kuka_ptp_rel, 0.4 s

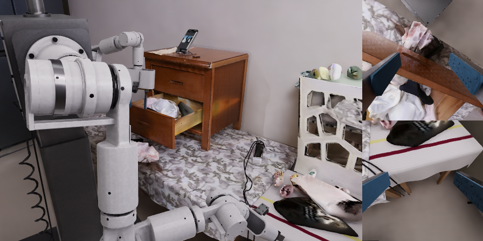R joints -100 77 102 -97 24 44 -14, 509 -431 93, 73 -1 -69, 0 -100 2, 94. L joints -142 -65 151 -103 -63 106 69, 408 330 304, -9 -3 -100, -71 70 4, 71. Torso joints 85. Base. Head 23 46. Camera -101 -846 778, 50 77 -40, 84 -54 0

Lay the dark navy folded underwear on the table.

L: PTP_REL {A1 -0.19, A2 -0.21, A3 -0.98, A4 4.61, A5 1.28, A6 -0.27, A7 -1.79}
L: GRIP(69.7)
